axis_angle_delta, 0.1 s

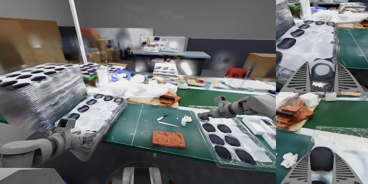R 408 -479 38, 63 12 -76, 9 -99 -9, 73. L 185 305 103, 76 -9 -64, -12 -99 -1, 84. Base. Camera -236 24 613, 87 0 -50, 0 -100 0

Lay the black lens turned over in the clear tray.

right position: -0.1 0.0 -0.4; rotation: -0.03 0.98 0.21 0.1; gripper: 6.2
left position: 0.0 0.0 -0.3; rotation: 0.73 -0.18 -0.66 0.1; gripper: 8.6
base: 0.0 0.0 0.0
